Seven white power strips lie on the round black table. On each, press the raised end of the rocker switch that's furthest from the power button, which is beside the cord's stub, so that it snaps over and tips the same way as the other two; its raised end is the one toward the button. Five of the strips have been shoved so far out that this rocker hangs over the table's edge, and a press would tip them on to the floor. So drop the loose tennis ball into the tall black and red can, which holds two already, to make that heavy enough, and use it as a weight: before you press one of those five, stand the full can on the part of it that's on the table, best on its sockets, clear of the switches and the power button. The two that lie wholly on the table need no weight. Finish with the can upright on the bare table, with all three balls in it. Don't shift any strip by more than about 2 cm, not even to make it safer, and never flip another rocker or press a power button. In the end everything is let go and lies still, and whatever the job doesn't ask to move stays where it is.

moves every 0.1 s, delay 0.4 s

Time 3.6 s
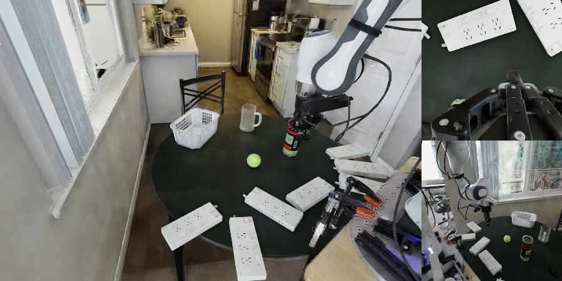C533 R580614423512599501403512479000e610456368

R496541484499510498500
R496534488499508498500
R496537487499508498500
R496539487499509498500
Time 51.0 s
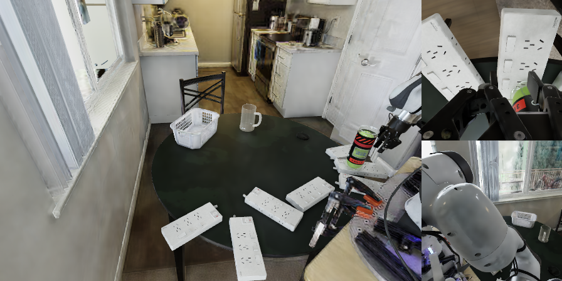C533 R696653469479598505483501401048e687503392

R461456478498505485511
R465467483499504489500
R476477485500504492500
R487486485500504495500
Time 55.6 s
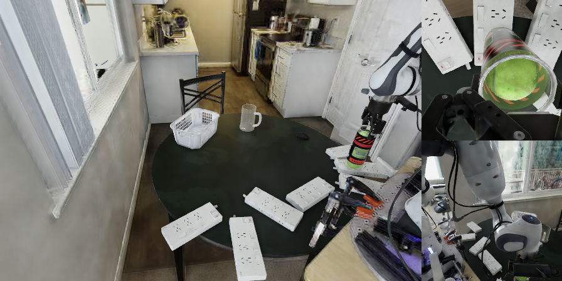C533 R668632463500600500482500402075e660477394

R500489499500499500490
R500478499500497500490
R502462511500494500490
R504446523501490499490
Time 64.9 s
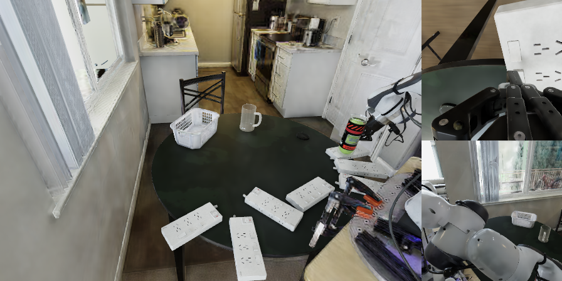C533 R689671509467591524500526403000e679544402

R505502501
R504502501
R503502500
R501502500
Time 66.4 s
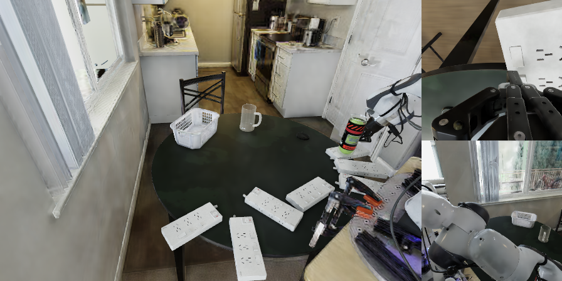C533 R690672510467591525499526403000e677547402

R502509502
R502507501
R502504501e494503503
R501503500e495501503
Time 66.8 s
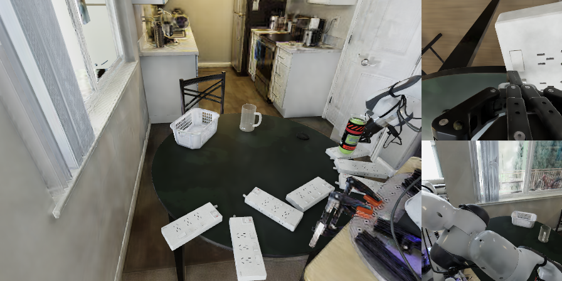C533 R690674510467591525499526404000e676549402

hold
hold
R501501498
R501501497
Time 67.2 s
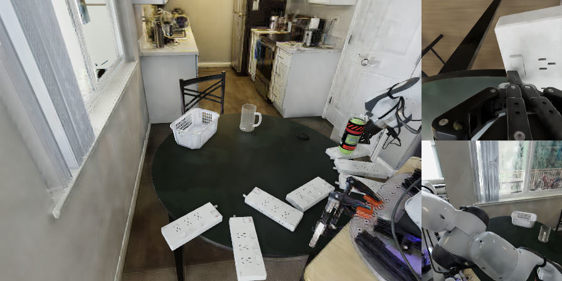C533 R690676510467591526498527404000e675551403

R501501497
R501501497
R501501497
R500501498
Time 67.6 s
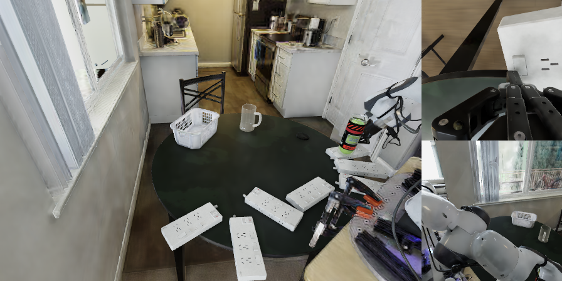C533 R690676511468591526498527404000e674551403

hold
hold
hold
hold
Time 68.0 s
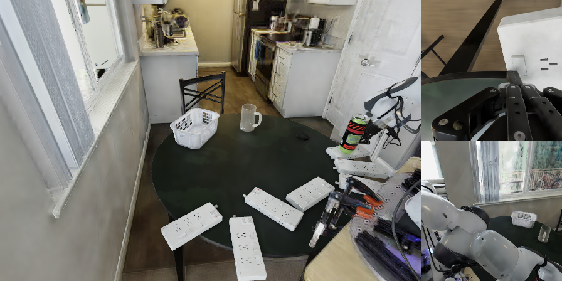C533 R691676511468591526498527404000e674551403

R498500499
R498501499
R498501499
R498501499
R498501499
R498501499
R499501499
R499501500
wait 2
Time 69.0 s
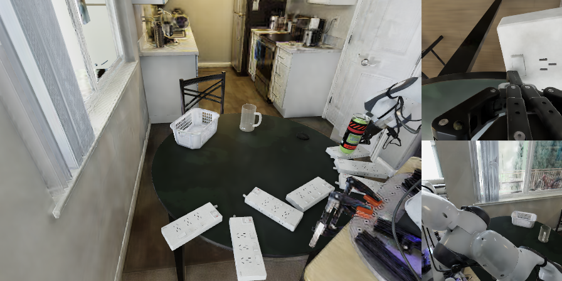C533 R691676510468591526499527404000e674551403

hold
hold
R503491503
R505481507
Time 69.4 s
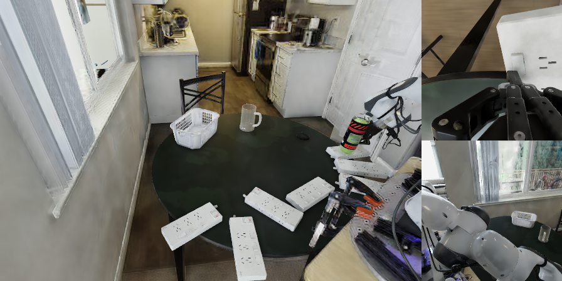C533 R691676510468591526499527404000e674551403

R509461504499501498540
R513443502497501496540
R514430489494501493540
R514423476492502491540
R513422463490502489540
R511424454489502487540
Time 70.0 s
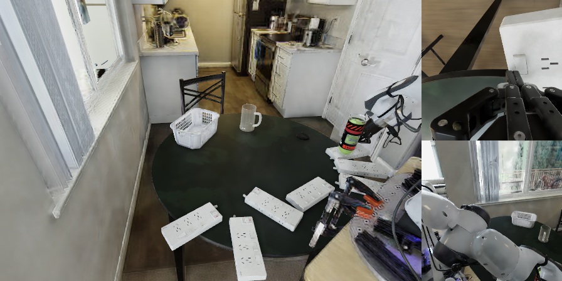C533 R691673511468591526500527404007e675548404

R507425450488502486540
R503425449488502485538
R484433456489504483529
R467440462489506481520
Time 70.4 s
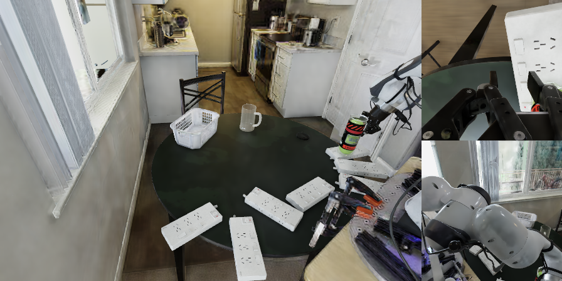C533 R695655509475595520502521402044e677527405

R463457474492505484511
R468470485496504487500
R479481492500503491500
R489488496501503493500
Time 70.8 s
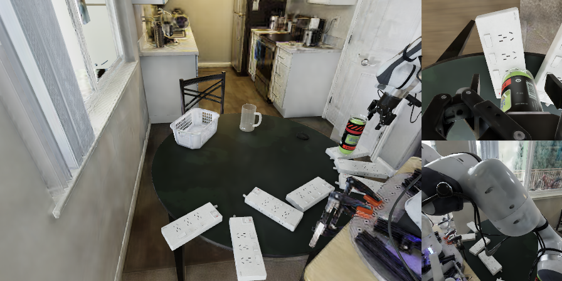C533 R696638497487599508502508400081e673504403

R493491499502502495500
R493491502502502495500
R492490505503501495500
R492489507503501496500
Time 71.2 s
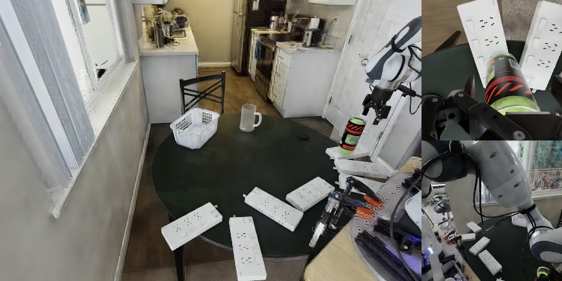C533 R686631491499600500499500400087e662491404

R493489508503501497500
R495489508503500497500
R497489508503500497500
R497490507503500497500
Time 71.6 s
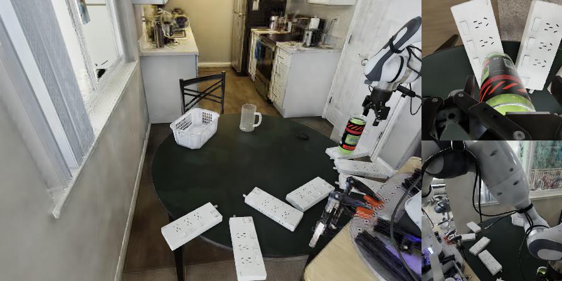C533 R685631490501600499498499400087e660490404

R497490507503500497500
R496491506503500498500
R497494504
R498497502
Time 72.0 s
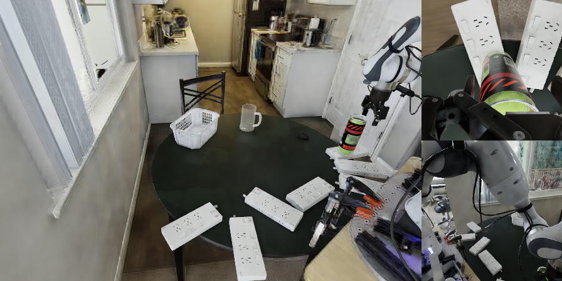C533 R685631490501600500498500400087e659490404

hold
hold
hold
hold
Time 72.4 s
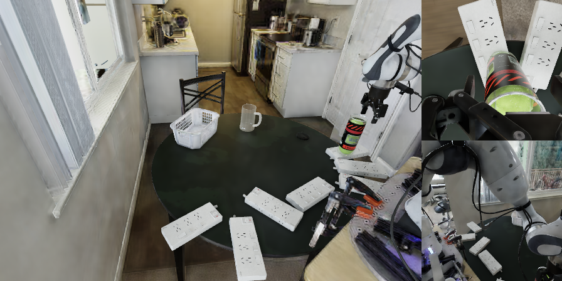C533 R684628492503600502498502400087e659488404

hold
R493506500499499501500
R485511500499498502500
R478514499498497502500
R474515500498497502500
R474514501498497502500
R474512501498497502500
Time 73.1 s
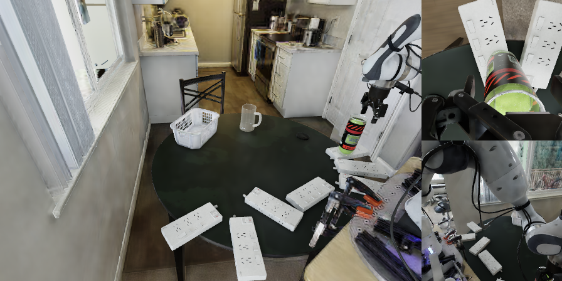C533 R683628491503600502498502400087e658488403

R482509502
R491506502
R497505502
R500505501
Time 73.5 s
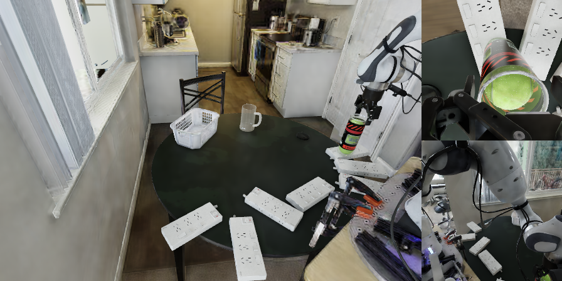C533 R676631490501600500501500400087e657489404

R500505501499500500460
R500505501499500500460
R500505501500500500460
R500504502500500500460
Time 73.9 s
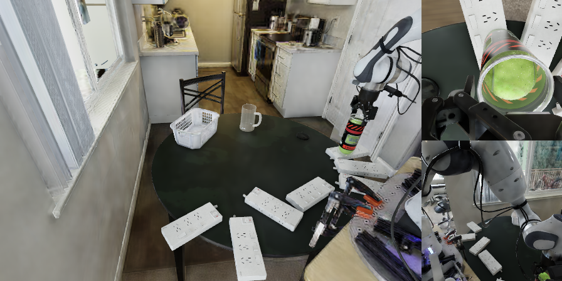C533 R673632491500600500503500400087e656489405

R500504502500500500460
R500504502500500500460
R500504502
R500504502
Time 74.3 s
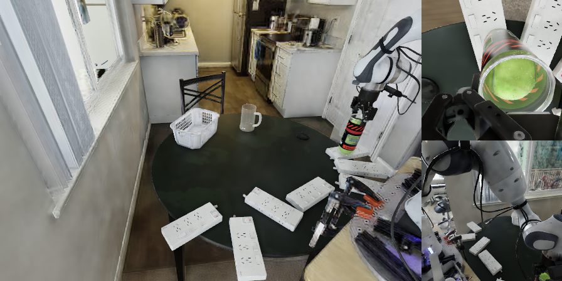C533 R672632490500600500503500400075e656489405

R500504502
R500504502
R500493502500498500490
R500481502500495500490
R498465491500489500490
R495449480500483500490
R492449464500481500490
R490455449499481500490
R489464439499482500490
R488473436500482500490
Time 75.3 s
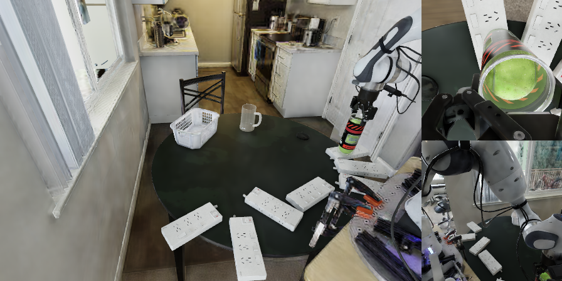C533 R672631491500600500507500400075e656488404

R488478436501482500490
R488480438502483499490
R488480439502483499490
R488480440502483499490
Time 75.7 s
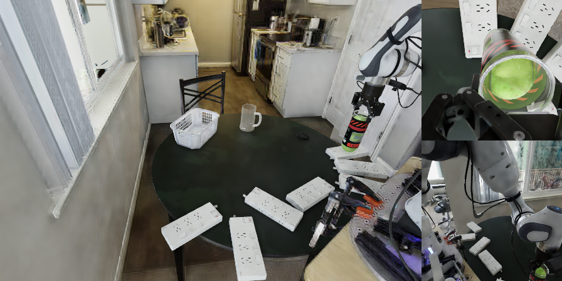C533 R670623482500600499523499403075e656479398

R488479440502483499490
R489479441503483499490
R489479441503483499490
R490479441503484499490
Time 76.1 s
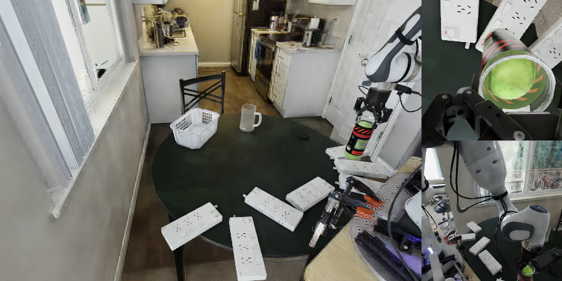C533 R665623465501600499539499408075e655471391

R491483444502484499490
R492486450502484499490
R494488457502486499490
R496489465503488498490
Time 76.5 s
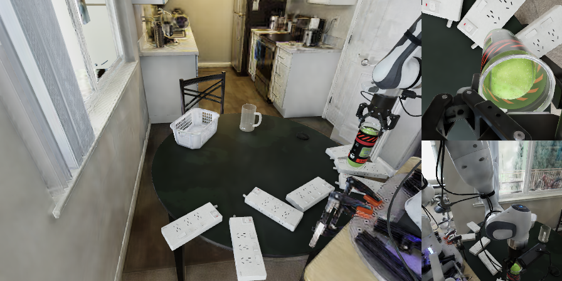C533 R662623452500600500551499414075e654466386

R499488473503490498490
R502491480503492498490
R503493486502493498490
R503494491502494498490
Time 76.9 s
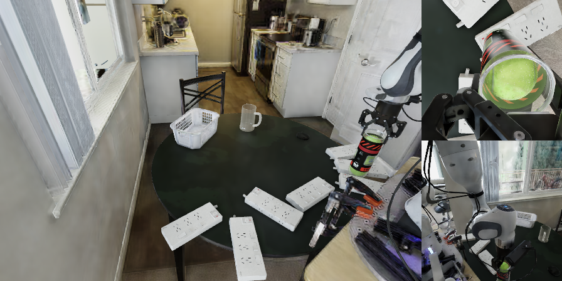C533 R658624439500600500561500421075e653463382

R502496493502494498490
R502498494502495499490
R501501494502495499490
R501501495502496499490
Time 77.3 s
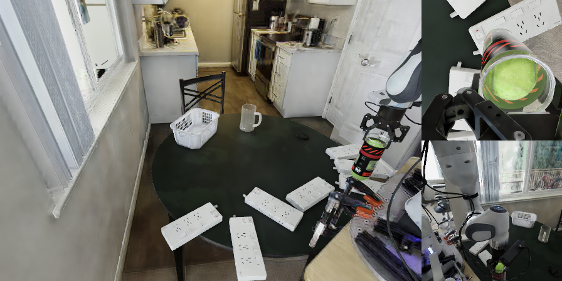C533 R658625434500600500566500425075e653462381

R501499496502496499490
R501496497502497499490
R501493498502498499490
R502492499
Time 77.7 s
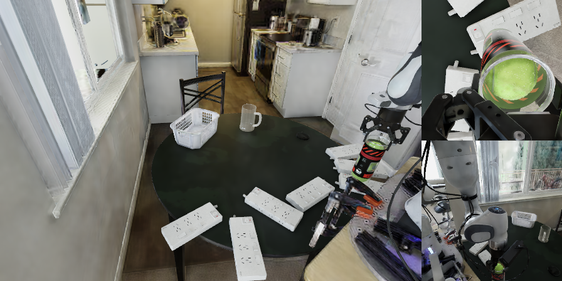C533 R658627433501600500568500427075e653463382

R502492499
R502492498
R501492497
R501493497
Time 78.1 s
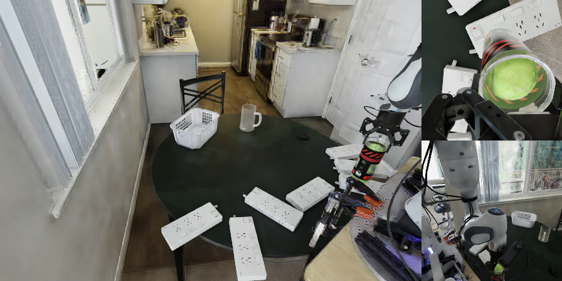C533 R658628433501600501569500428075e653464384

R501493498
R501495499
R500498499
hold
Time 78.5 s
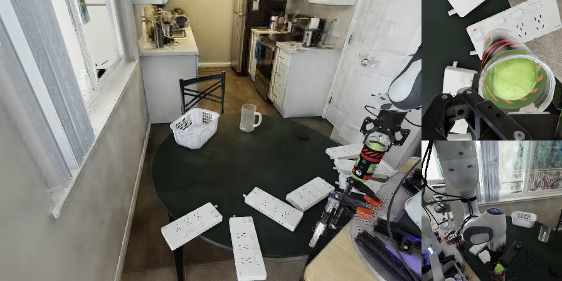C533 R658627432501600502570500428075e652463383

hold
R500502500
R501502501
R501502501
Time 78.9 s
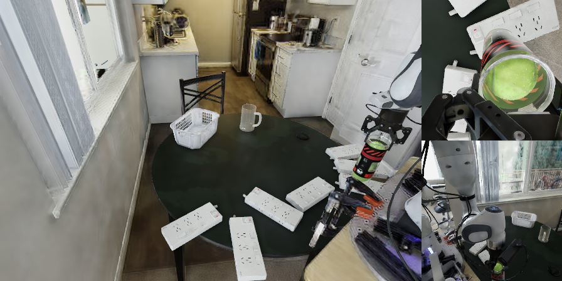C533 R658625432502600503570501429075e651462382

R501502501
R501502501
R500502501
R500502501
R501508502499500501490
R501515503498500502490
R502518503498500502490
R502520504497501502490
R503519505498501502490
R503518506498501502490
R503514505
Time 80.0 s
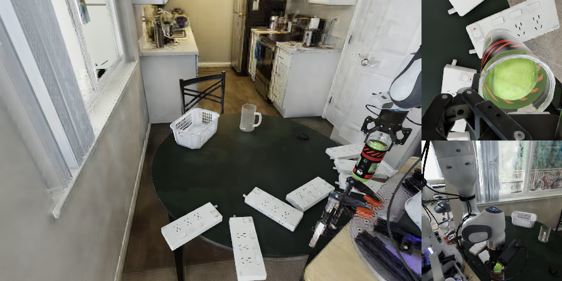C533 R658627432502600502570500429075e652463383

R503510504
R502506503
R501504502
R501504501499501501514
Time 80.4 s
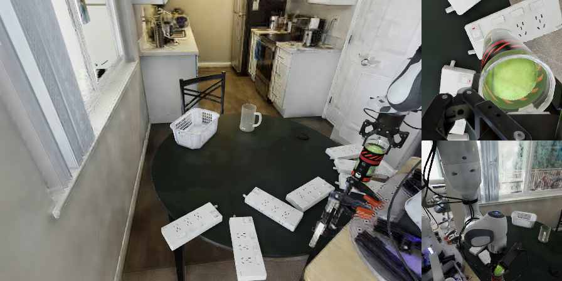C533 R658631433500600500570500429075e654466386

R501504501499501501512
R500504501499501501512
R499504501499501501507
R498503500
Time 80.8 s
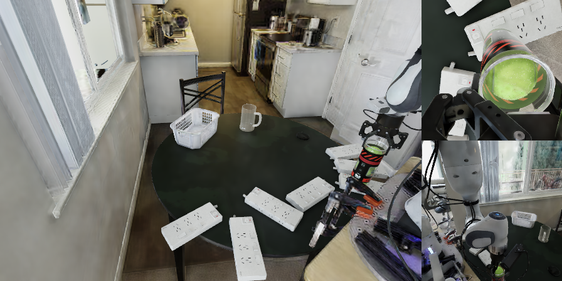C533 R659632433500600500570500429075e654467387

R498502500
hold
hold
hold
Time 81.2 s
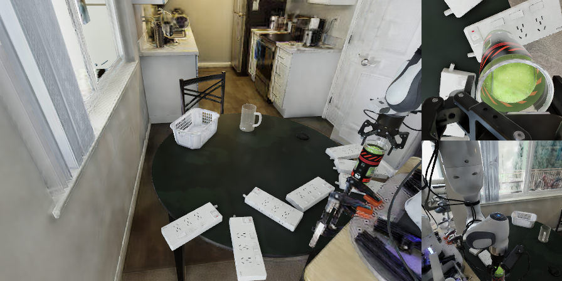C533 R659633433500600499570500428087e655468388

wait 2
R509498508500502500500
R518498517499504501500
R529498526499506502500
R535499532498508503500
R538502534498509504500
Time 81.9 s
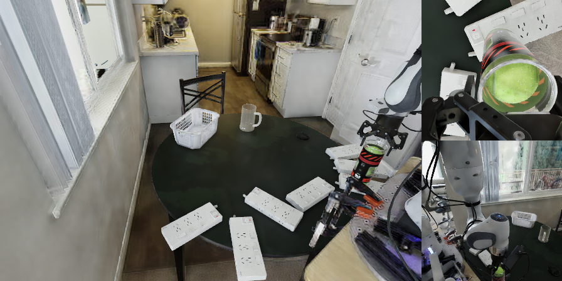C533 R659633434499600499569500428087e656468388

R527504527499507503500
R524513519498511505500
R522520512497515508500
R520527503497520510460
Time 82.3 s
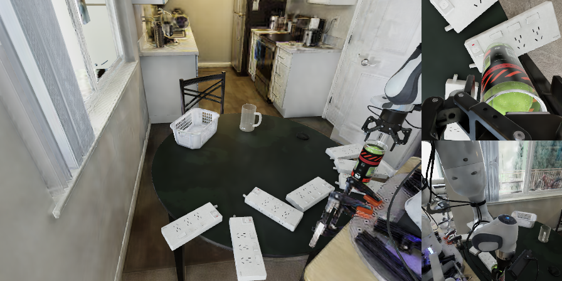C533 R667631440498600497565499424087e661469386

R519531497497523512460
R516535489498524512460
R512536485498524512460
R509537484498524512460
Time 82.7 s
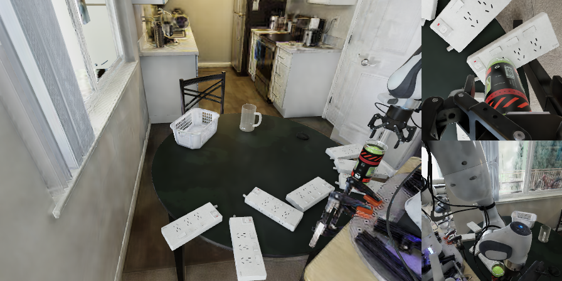C533 R675633445492600495554500416086e668473386

R508537484498525512460
R507538487498525512460
R506539489498525511464
R503544493498519508475
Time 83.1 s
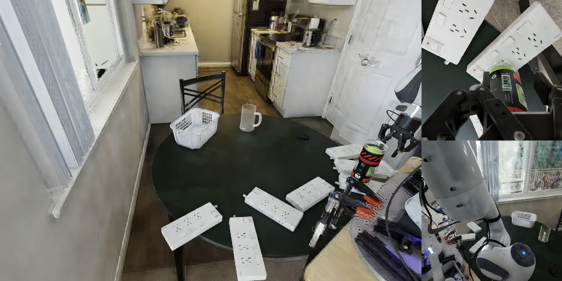C533 R680641441479598496532503405050e679481384

R501545496499512505484
R499543500500507502494
R499539502500505500500
R501531501500503499500
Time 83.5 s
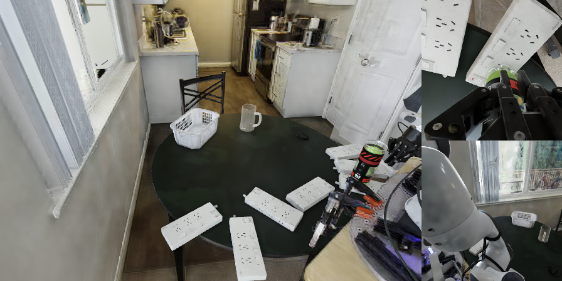C533 R683651435467594500508503400011e690490381

R503527500500503498500
R504523500500502497500
R504521499499501497500
R504519499499500497500
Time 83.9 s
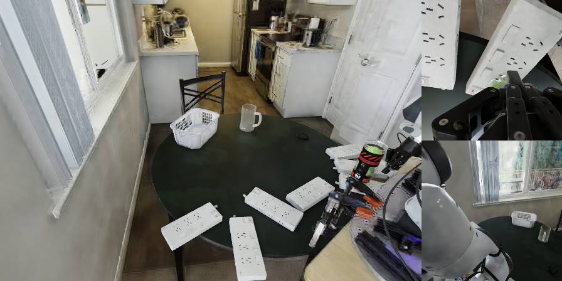C533 R682662434462592502500502400000e695500381

R504518499499500497500
R503518498499500497500
R503518498499500496500
R503517497499499496500
